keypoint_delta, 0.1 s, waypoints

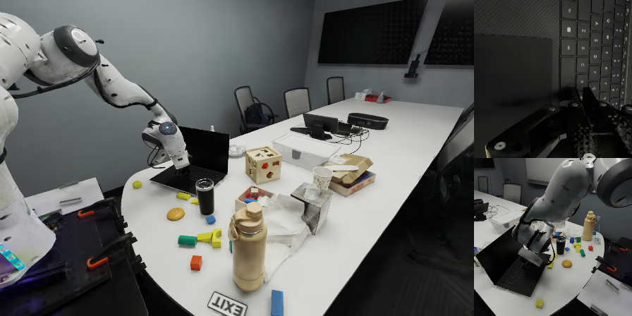R -274 548 945, 1 87 48, 40 -45 80, 10. Camera 585, -1 44 90, 100 1 0

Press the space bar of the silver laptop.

R491422485482520463515485530
